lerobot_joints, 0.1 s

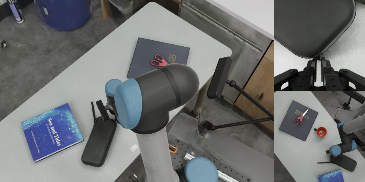R joints -213 -65 132 -158 -90 -90, 436 -122 34, 0 0 -100, 84 -54 0, 6. Camera 51 342 1304, 26 -43 -86, -85 -52 0
{"j1.pos": -213.0, "j2.pos": -64.6, "j3.pos": 132.2, "j4.pos": -157.7, "j5.pos": -89.8, "j6.pos": -90.2, "grip.pos": 8}

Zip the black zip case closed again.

{"j1.pos": -212.6, "j2.pos": -63.9, "j3.pos": 131.1, "j4.pos": -157.3, "j5.pos": -89.8, "j6.pos": -97.8, "grip.pos": 0}
